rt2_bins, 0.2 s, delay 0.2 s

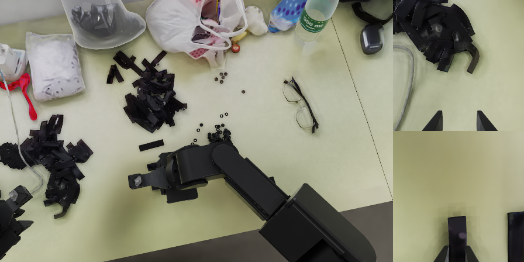R 470 -28 18, 1 38 -93, 100 -1 1, 12. L 448 257 96, 19 -32 -93, -87 -49 -1, 26. Camera 328 -66 926, 26 -6 -96, -21 -98 0

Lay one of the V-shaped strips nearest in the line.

0 128 127 128 128 126 129 227 128 128 128 128 128 128 189
